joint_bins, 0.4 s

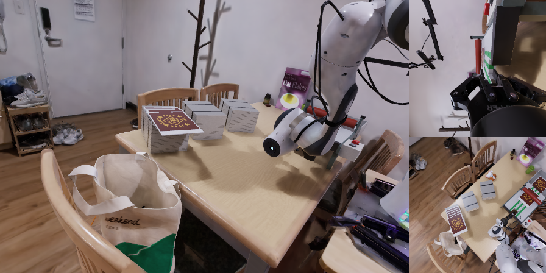R joints 54 45 -37 -136 -58 111 75, 387 -180 130, -3 -100 0, 1 0 -100, 31. Camera 152 821 439, 58 -70 -42, -71 -68 15

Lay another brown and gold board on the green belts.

149 106 128 124 129 110 120 88
